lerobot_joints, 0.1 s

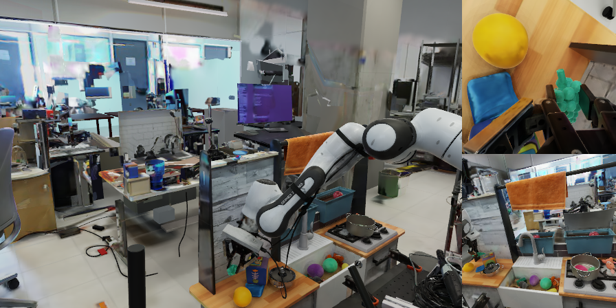R joints 8 66 17 -81 -15 160 83, 696 324 203, 19 25 -95, 80 52 30, 32. Camera -146 912 860, 80 -55 -23, -57 -82 0
{"j1.pos": 8.3, "j2.pos": 66.1, "j3.pos": 17.2, "j4.pos": -80.7, "j5.pos": -14.7, "j6.pos": 159.8, "j7.pos": 82.9, "grip.pos": 36}

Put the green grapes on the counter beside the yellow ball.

{"j1.pos": 9.7, "j2.pos": 71.2, "j3.pos": 16.3, "j4.pos": -74.4, "j5.pos": -15.3, "j6.pos": 157.9, "j7.pos": 81.2, "grip.pos": 0}
